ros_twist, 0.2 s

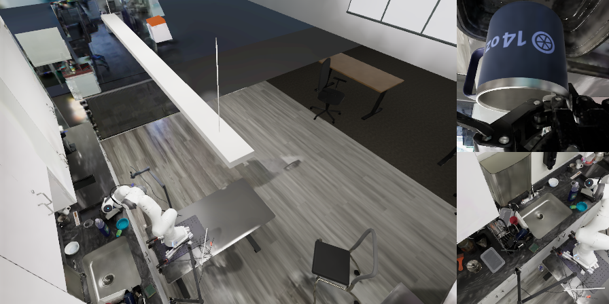R 419 -627 302, 16 -69 -71, 96 26 -4, 9. Camera 81 1093 2381, -38 -58 -72, -84 54 0

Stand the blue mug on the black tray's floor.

twist: {linear: {x: 0.000, y: 0.001, z: -0.007}, angular: {x: 0.00, y: 0.00, z: 0.00}}
gripper: {position: 0.000}
